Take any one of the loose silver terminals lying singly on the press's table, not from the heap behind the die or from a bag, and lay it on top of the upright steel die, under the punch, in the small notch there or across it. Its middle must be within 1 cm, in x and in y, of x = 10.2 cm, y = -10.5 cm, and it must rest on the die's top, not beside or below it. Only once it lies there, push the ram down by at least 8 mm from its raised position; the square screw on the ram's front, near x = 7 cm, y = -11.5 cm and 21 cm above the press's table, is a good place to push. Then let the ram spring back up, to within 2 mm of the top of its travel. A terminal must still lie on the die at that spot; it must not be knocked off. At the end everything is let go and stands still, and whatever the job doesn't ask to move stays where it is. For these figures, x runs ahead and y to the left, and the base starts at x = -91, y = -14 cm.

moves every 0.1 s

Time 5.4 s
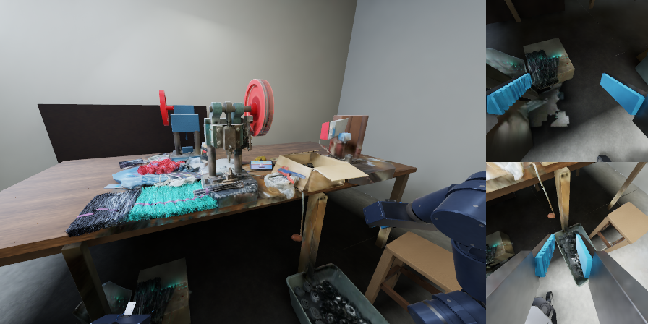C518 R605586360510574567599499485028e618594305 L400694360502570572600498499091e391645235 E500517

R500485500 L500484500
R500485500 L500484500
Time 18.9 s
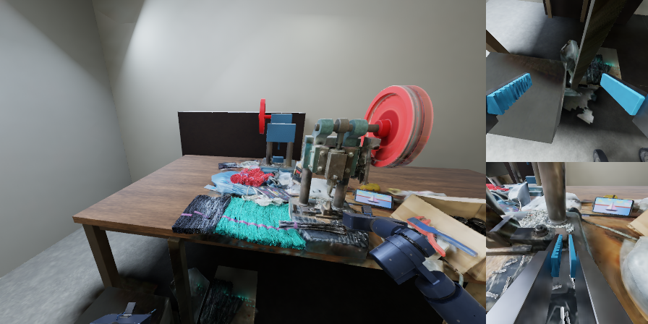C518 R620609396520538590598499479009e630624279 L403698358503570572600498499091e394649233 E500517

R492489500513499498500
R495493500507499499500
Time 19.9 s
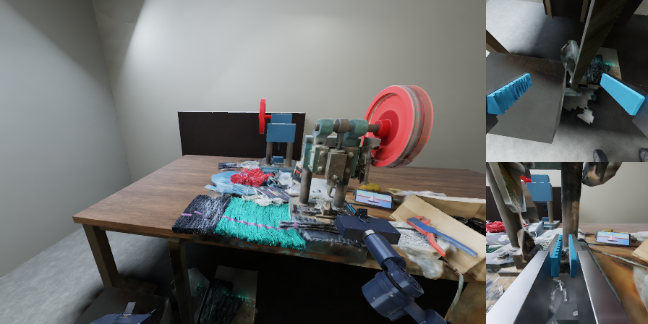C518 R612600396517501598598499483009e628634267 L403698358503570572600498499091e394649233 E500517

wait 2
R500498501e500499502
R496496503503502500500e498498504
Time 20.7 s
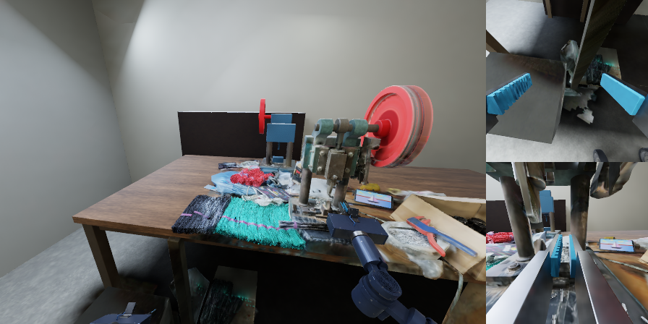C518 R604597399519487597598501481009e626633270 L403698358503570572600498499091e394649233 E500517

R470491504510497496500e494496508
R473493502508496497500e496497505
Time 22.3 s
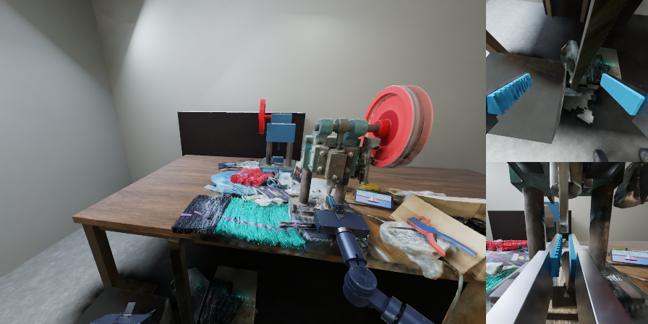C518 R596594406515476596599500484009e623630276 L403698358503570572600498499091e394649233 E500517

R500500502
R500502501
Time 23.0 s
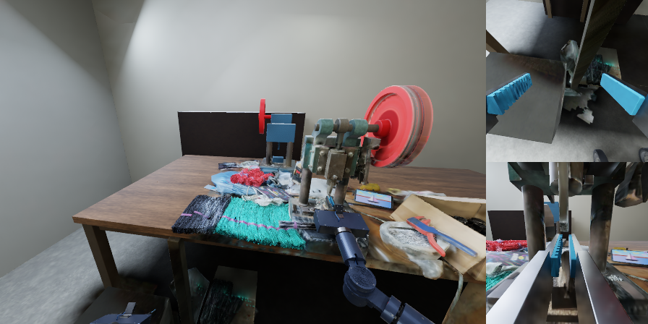C518 R596594407515476596599500485015e623630276 L403698358503570572600498499091e394649233 E500517

R500500500500500499518
R500500500500500500505
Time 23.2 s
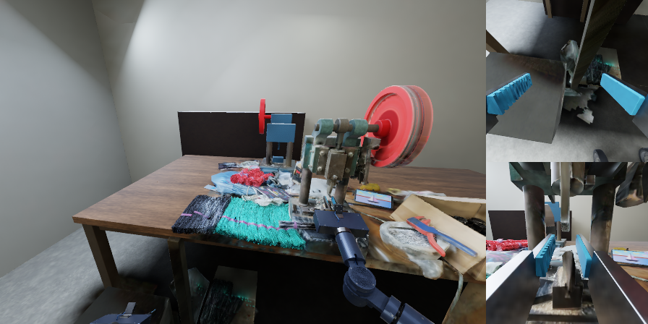C518 R596594407515476596599499485027e623630276 L403698358503570572600498499091e394649233 E500517

hold
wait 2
R500498498
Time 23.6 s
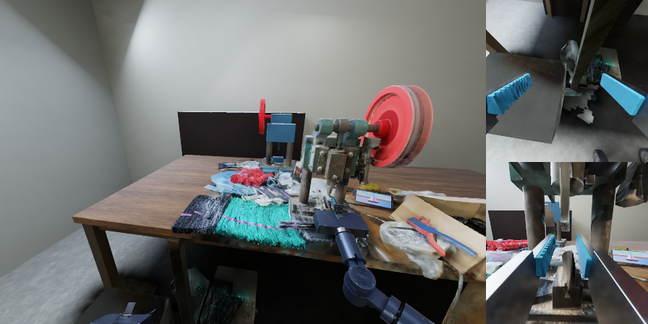C518 R596594407515476596599499485027e623630276 L403698358503570572600498499091e394649233 E500517

R499497497
R499497494
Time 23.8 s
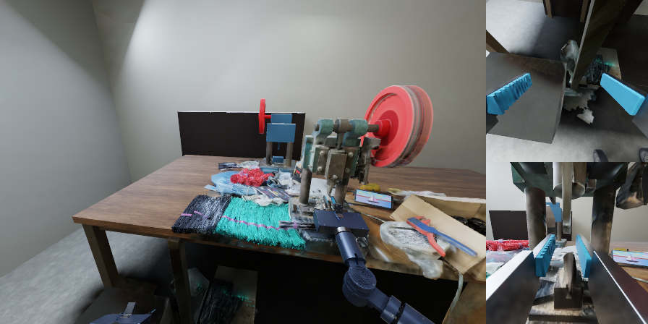C518 R595593406514476596599499485027e623630276 L403698358503570572600498499091e394649233 E500517

R499498492
R500500493
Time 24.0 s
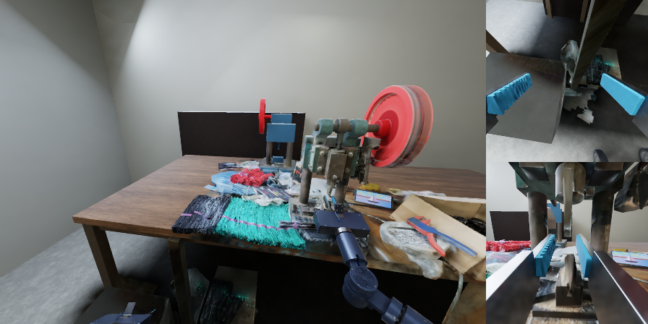C518 R595593404514475596599499485027e623630275 L403698358503570572600498499091e394649233 E500517

R500499494
R499499494
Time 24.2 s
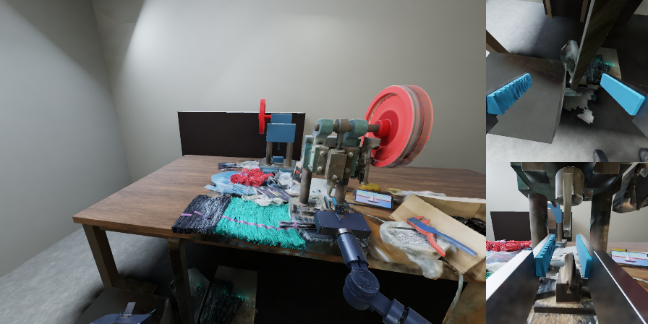C518 R595592403514475596599499485027e623631275 L403698358503570572600498499091e394649233 E500517

R499499494
R500499494
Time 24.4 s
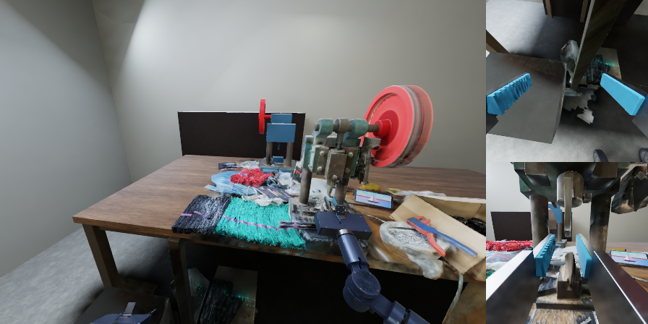C518 R594592402514475596599499485027e624631274 L403698358503570572600498499091e394649233 E500517

R500499495
R500499497
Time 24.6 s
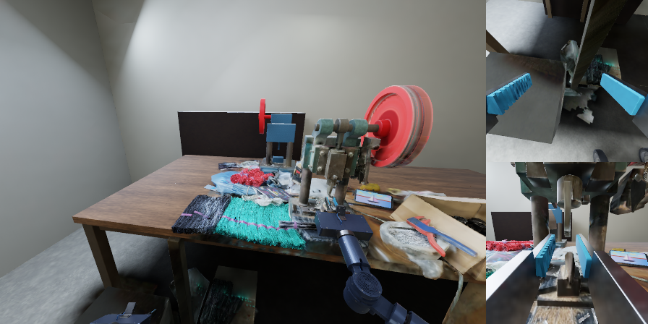C518 R594592401514475596599499485027e624632273 L403698358503570572600498499091e394649233 E500517

R500499498
R499499497
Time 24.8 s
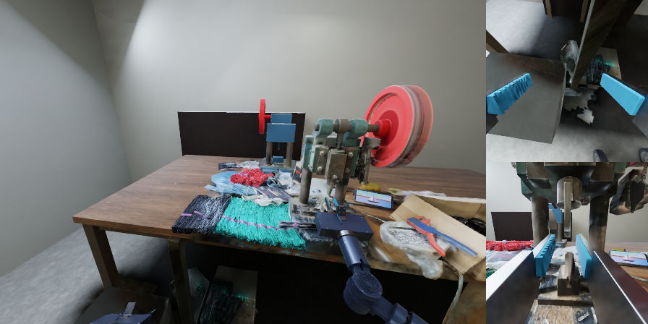C518 R594592400514475596599499485027e624632273 L403698358503570572600498499091e394649233 E500517

R500499497
R500499497
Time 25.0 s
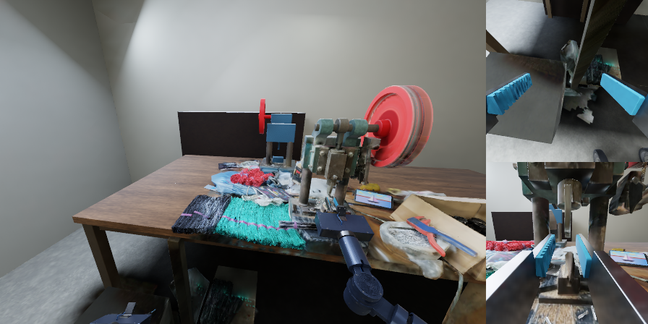C518 R594592400514475596599499485027e624632273 L403698358503570572600498499091e394649233 E500517

R500499497
R500499498
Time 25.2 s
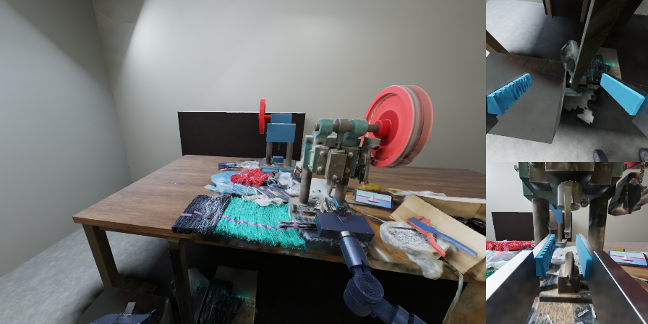C518 R594592399514475596599499485027e624632272 L403698358503570572600498499091e394649233 E500517

R500499498
R500499498
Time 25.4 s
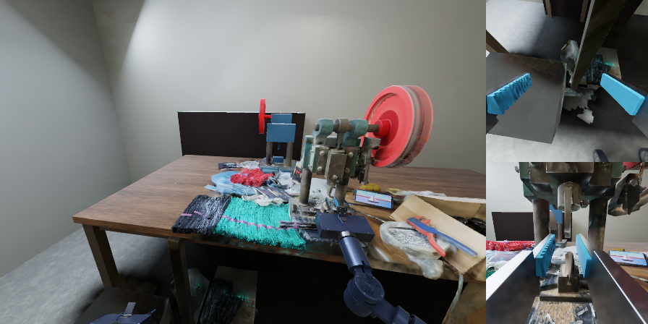C518 R594592399514475596599499485027e624632272 L403698358503570572600498499091e394649233 E500517

R500499498
R501497497
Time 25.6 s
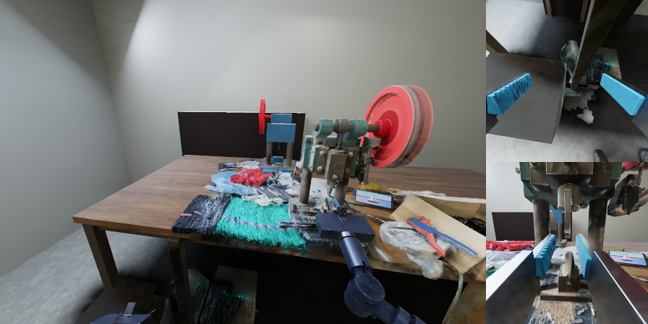C518 R594591398514475596599499485027e624632272 L403698358503570572600498499091e394649233 E500517

R501495496
R501496498
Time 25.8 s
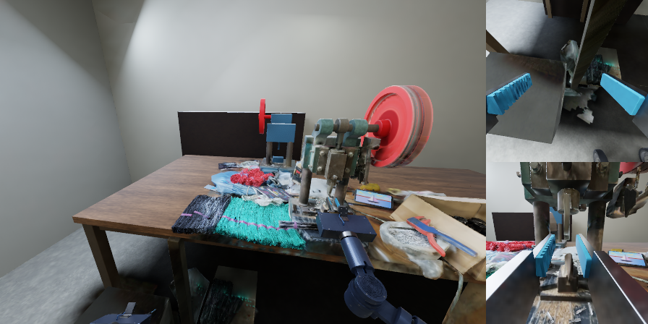C518 R594590397514475596599499485027e624633272 L403698358503570572600498499091e394649233 E500517

hold
hold
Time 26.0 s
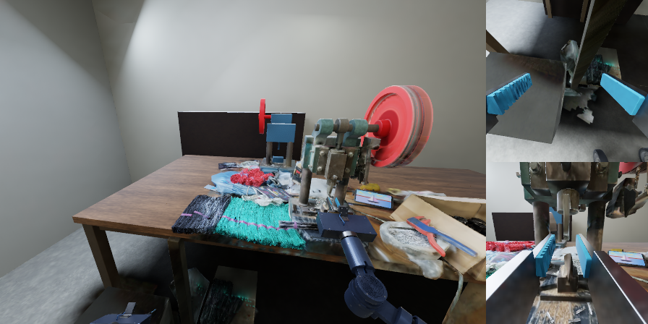C518 R594590397514476596599499485027e624633271 L403698358503570572600498499091e394649233 E500517

hold
R501494499e501498502
R505478499500502501500e500494508
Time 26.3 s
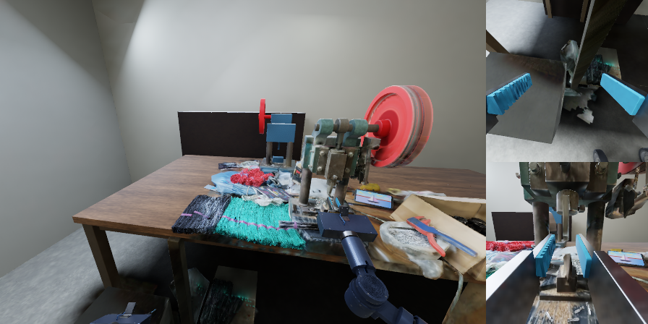C518 R595589397515476596599499484027e624632272 L403698358503570572600498499091e394649233 E500517

R508462498500503503500e498490516
R507452496500503504500e497485521
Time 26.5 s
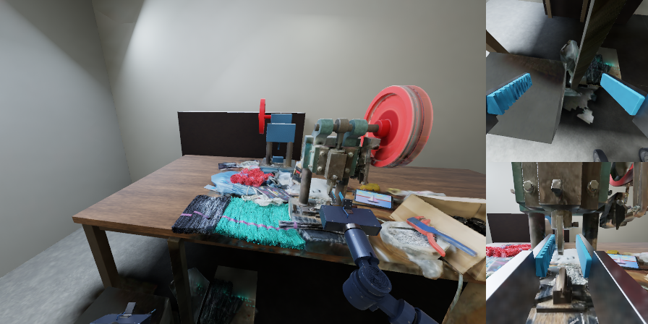C518 R597580396518477596598501482027e624630276 L403698358503570572600498499091e394649233 E500517

R502451494498501503500e497482523
R496454492496499501500e497481523
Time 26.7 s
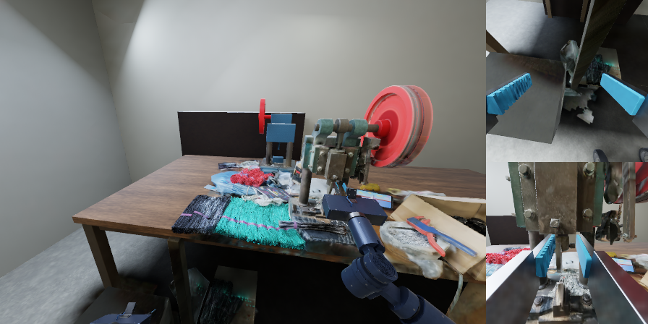C518 R597570395519479596598501481027e624626280 L403698358503570572600498499091e394649233 E500517

R491462491496497500500e497481521
R489472492496496499500e498485516
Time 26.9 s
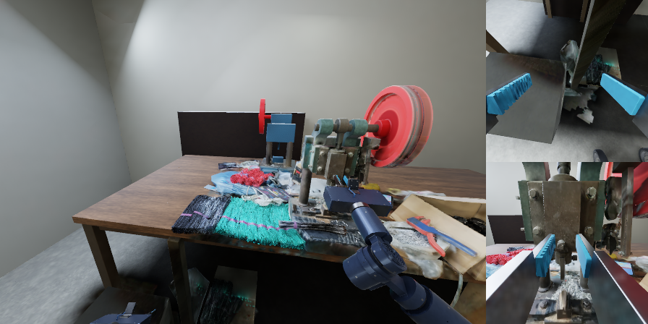C518 R595563393516482597599500483027e623623284 L403698358503570572600498499091e394649233 E500517

R492483494497497499500e498490510
R496493497e499496504
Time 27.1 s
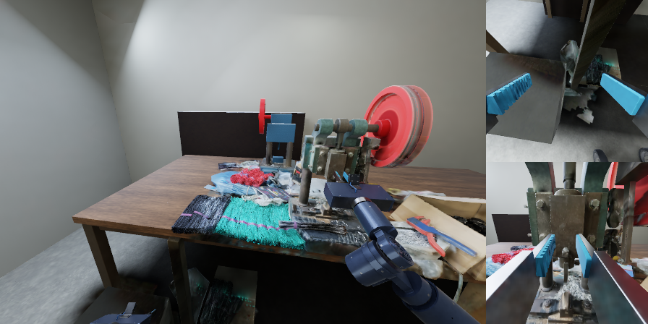C518 R593560392515484598599499485027e623621286 L403698358503570572600498499091e394649233 E500517

hold
hold
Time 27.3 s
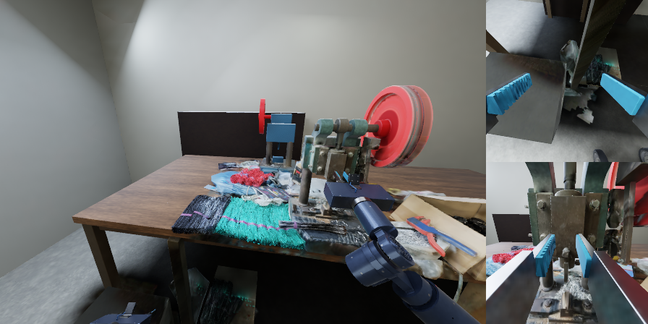C518 R593560392514484598599499485027e623621286 L403698358503570572600498499091e394649233 E500517

hold
hold
R500499504501500500474
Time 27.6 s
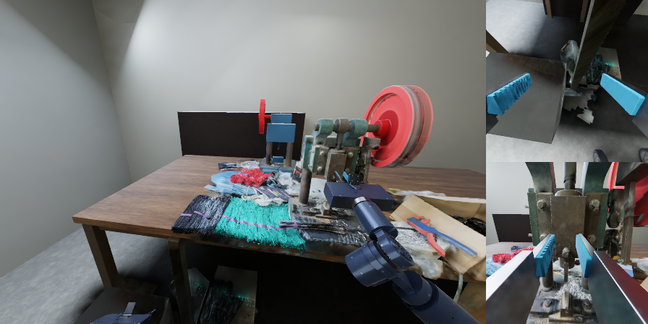C518 R593560392514483598599499485018e623621286 L403698358503570572600498499091e394649233 E500517

R500498508501500501474
R500498510500500500491
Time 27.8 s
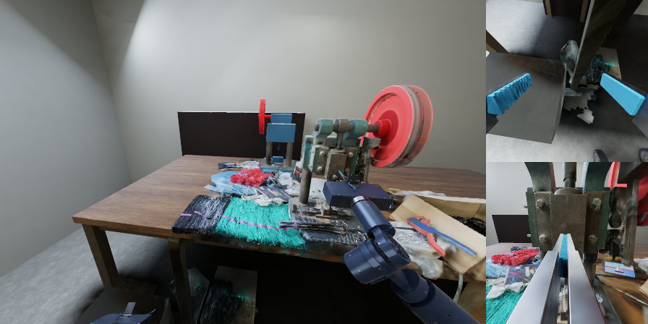C518 R593560394515483597599499485000e622620287 L403698358503570572600498499091e394649233 E500517

R500498510
R501499509
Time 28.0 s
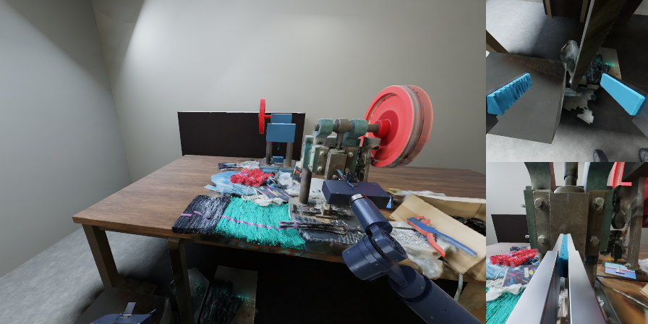C518 R594560396515483598599499485000e622619288 L403698358503570572600498499091e394649233 E500517

R501500508
R501501505
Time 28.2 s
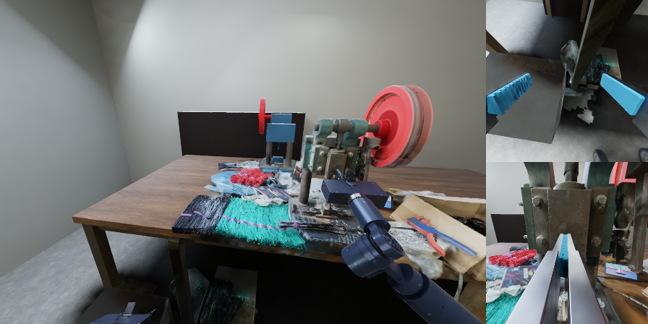C518 R594560398514483598599499485000e622619288 L403698358503570572600498499091e394649233 E500517

R500503503
R500504503
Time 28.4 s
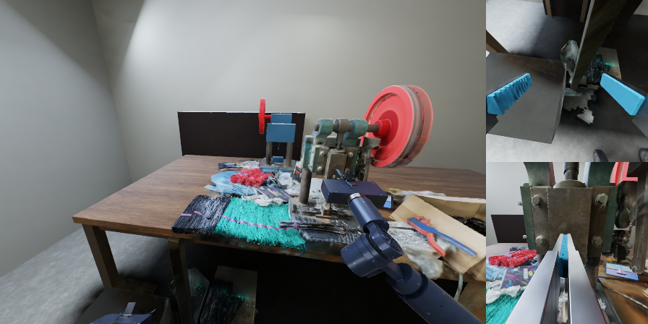C518 R594560398514483597599499485000e622619288 L403698358503570572600498499091e394649233 E500517

R501503503
R501504502
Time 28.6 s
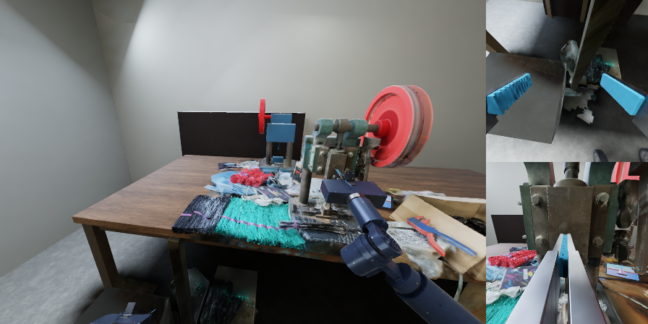C518 R594560399514483597599499485000e622619288 L403698358503570572600498499091e394649233 E500517

R500504501
R500504500
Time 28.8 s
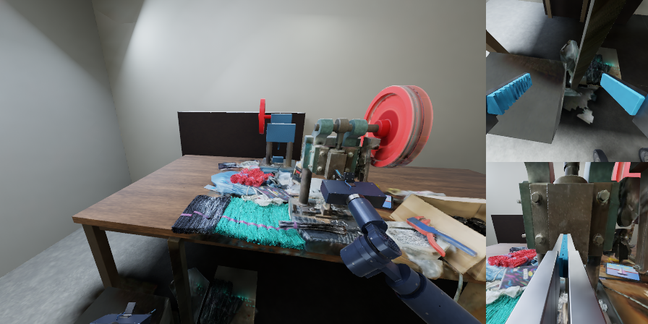C518 R594561399514483597599500485000e622620288 L403698358503570572600498499091e394649233 E500517

R500503500
R500503500
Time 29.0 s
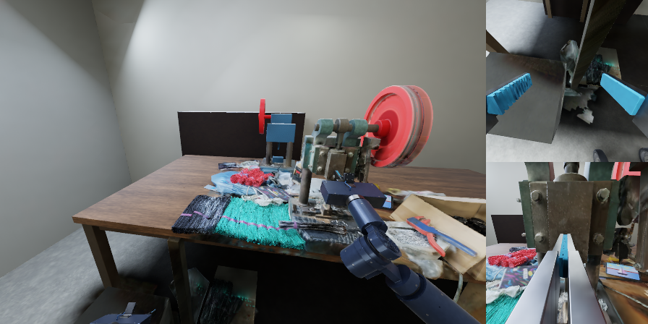C518 R594561399514482597599500485000e622620287 L403698358503570572600498499091e394649233 E500517

R500503500
R500503500
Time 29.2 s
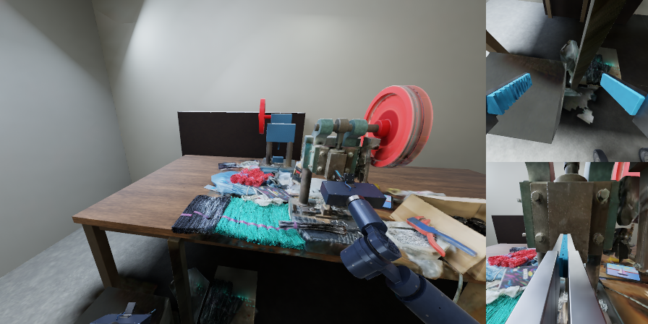C518 R594562399514482597599499485000e622620287 L403698358503570572600498499091e394649233 E500517

R500503500
R500503500
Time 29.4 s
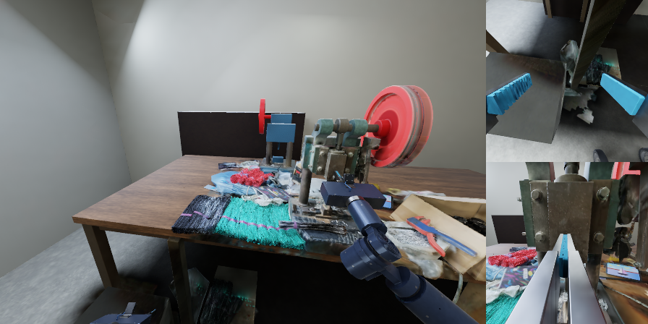C518 R594562399514482597599500485000e623621287 L403698358503570572600498499091e394649233 E500517

R500503500
R500503500
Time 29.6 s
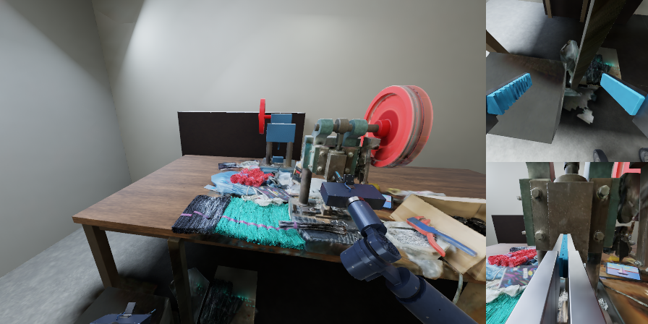C518 R594563399514482597599500485000e623621286 L403698358503570572600498499091e394649233 E500517

R500503500
R500502500
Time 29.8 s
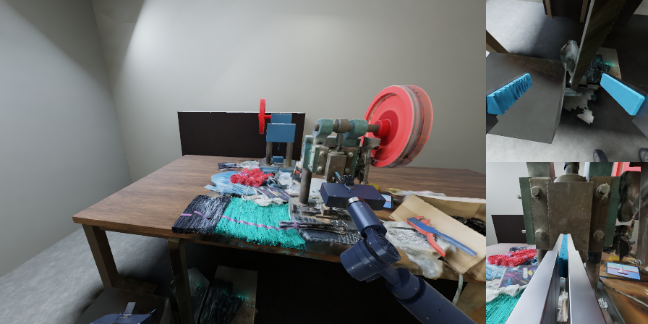C518 R594563399514482597599499485000e623621286 L403698358503570572600498499091e394649233 E500517

R500502500
R500503500
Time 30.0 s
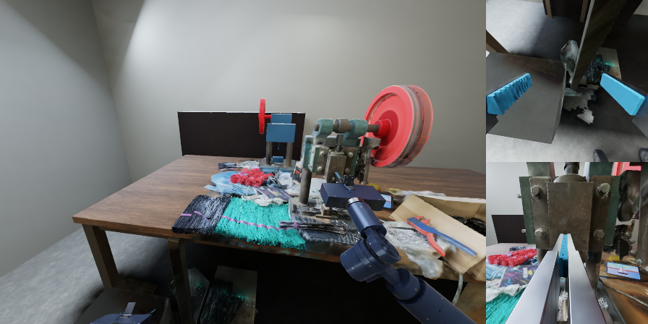C518 R594564398514482597599500486000e623621286 L403698358503570572600498499091e394649233 E500517

R500503501
R500503501
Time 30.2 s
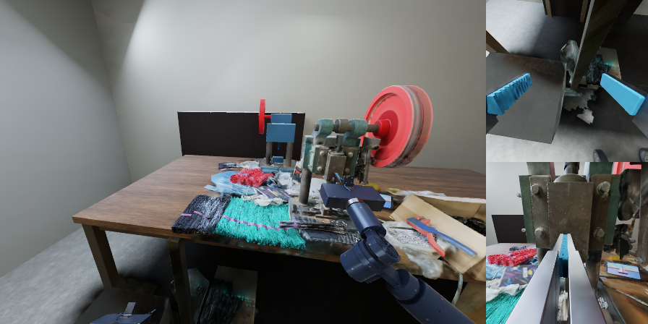C518 R594564399514481597599499486000e623622286 L403698358503570572600498499091e394649233 E500517

R500503500
R500502500
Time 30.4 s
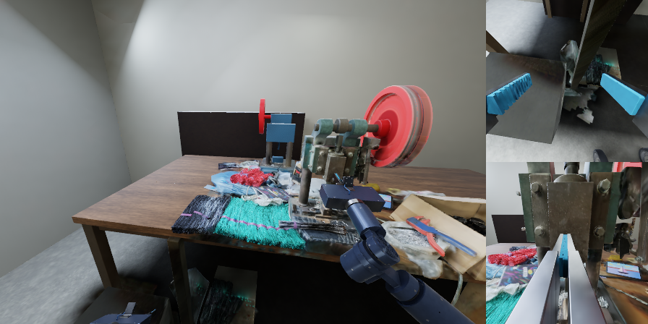C518 R594564399514482597599500486000e623622285 L403698358503570572600498499091e394649233 E500517

hold
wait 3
R501496501
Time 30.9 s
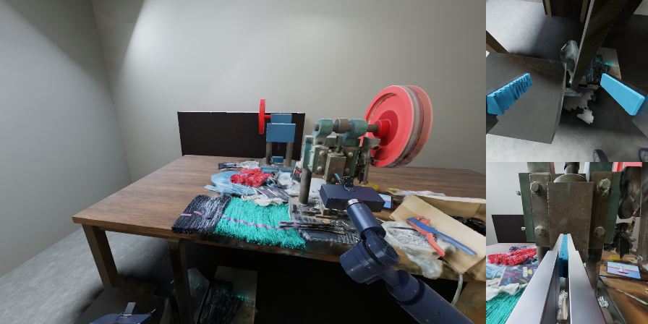C518 R594564399514482597599500486000e623621286 L403698358503570572600498499091e394649233 E500517

R501492502498500501500
R501489501
